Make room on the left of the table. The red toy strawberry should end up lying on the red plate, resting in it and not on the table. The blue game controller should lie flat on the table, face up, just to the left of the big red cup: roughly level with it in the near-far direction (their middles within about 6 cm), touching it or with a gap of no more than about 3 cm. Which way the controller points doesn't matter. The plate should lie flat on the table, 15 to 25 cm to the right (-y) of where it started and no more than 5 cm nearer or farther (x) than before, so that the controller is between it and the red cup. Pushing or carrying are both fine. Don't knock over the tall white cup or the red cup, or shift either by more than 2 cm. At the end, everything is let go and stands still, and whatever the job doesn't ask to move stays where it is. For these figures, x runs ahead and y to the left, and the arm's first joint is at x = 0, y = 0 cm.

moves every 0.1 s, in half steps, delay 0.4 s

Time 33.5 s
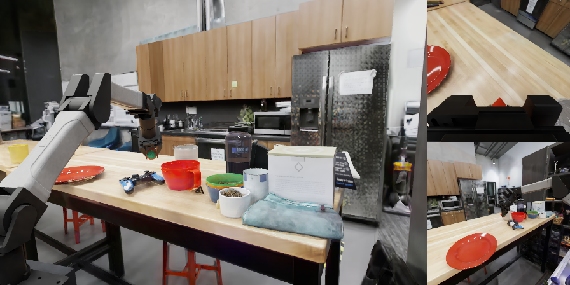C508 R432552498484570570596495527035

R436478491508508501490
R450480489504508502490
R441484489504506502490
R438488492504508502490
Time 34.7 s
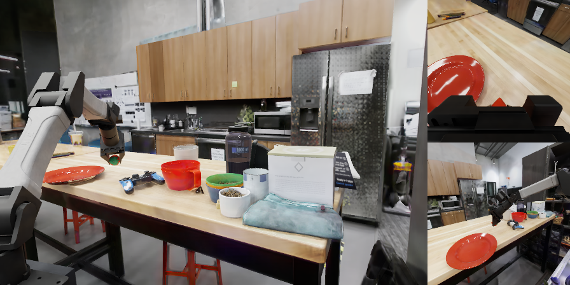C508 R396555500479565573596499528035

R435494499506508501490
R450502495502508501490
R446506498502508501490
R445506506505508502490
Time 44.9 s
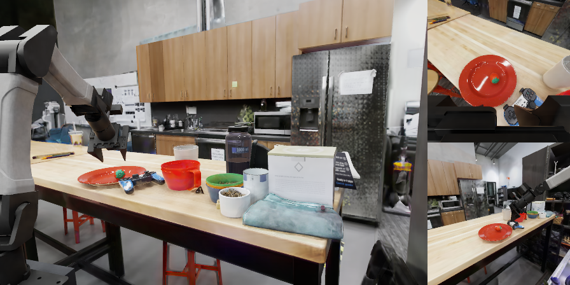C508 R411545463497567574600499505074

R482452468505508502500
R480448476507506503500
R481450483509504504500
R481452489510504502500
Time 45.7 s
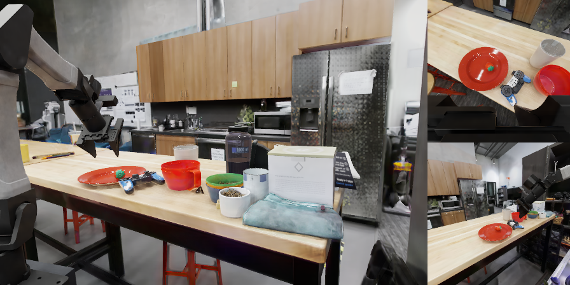C508 R413539450508572569599498490074

R478458495512498503500
R478462501512496503500
R479464504512496503500
R479464504512496503500
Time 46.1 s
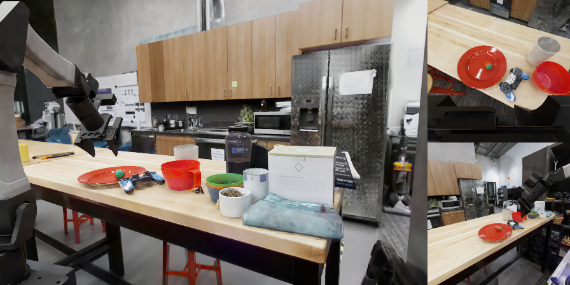C508 R413537448511573567599498487074

R478464505512494503500
R478464505512494503500
R480468504509496504500
R487478505507496503500
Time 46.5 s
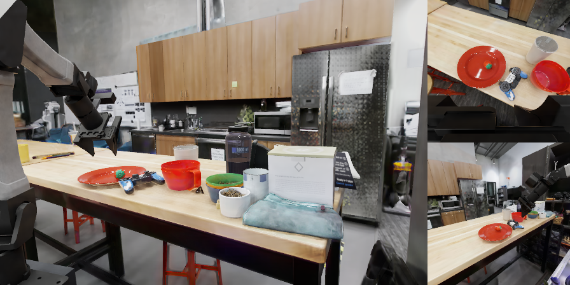C508 R412537447511573567599498486074

R492486507
R495490506
R497490507
R497490507
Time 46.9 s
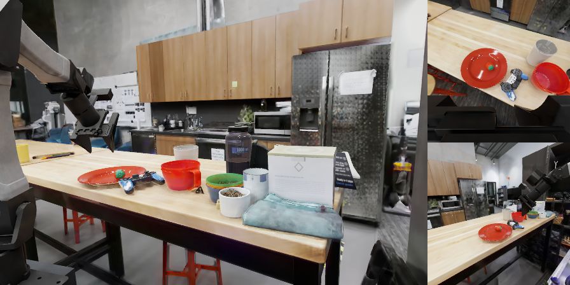C508 R411534447510571570599499487074

R498490505
R499492506
R499492506
R500492504
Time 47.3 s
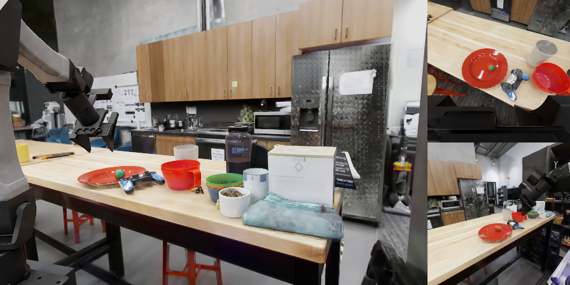C508 R410534447509571570599499488074

R500492504
R501494503
hold
hold
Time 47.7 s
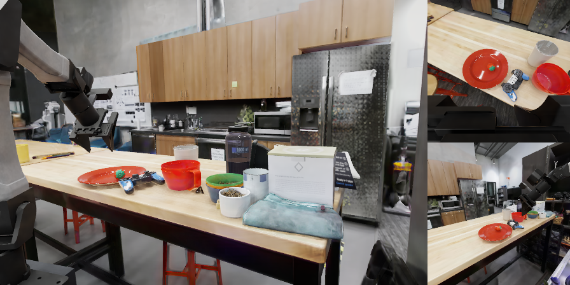C508 R410533447509571570599499488074

hold
hold
hold
hold
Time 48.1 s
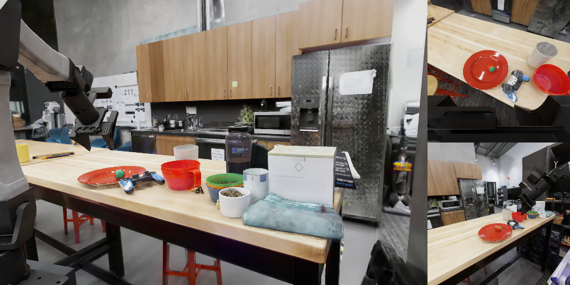C508 R410533448509570571599500488074

hold
hold
hold
hold
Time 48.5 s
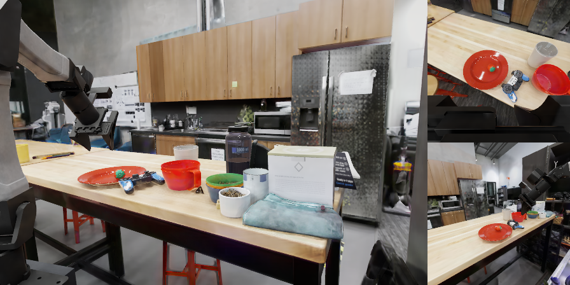C508 R410533448509570571599500488074

hold
hold
hold
hold
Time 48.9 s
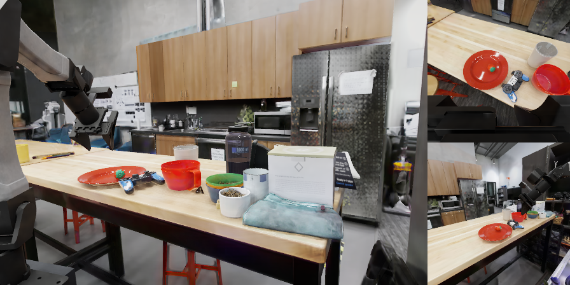C508 R410533448509570571599500488074

done
